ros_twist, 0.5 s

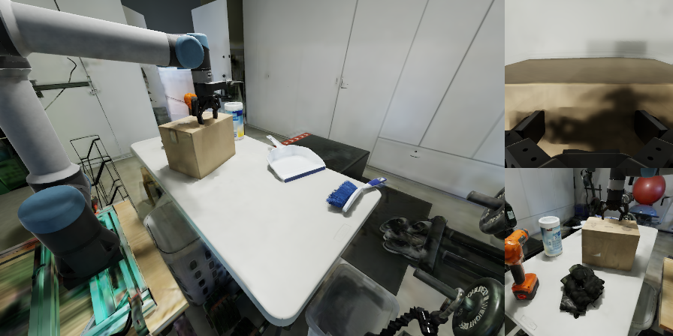R 530 89 212, 0 1 -100, -95 -30 -1, 85. Camera 138 -602 447, 58 62 -53, 72 -69 -2

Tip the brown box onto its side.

twist: {linear: {x: 0.009, y: -0.029, z: 0.000}, angular: {x: 0.13, y: 0.04, z: 0.00}}
gripper: {position: 0.085}
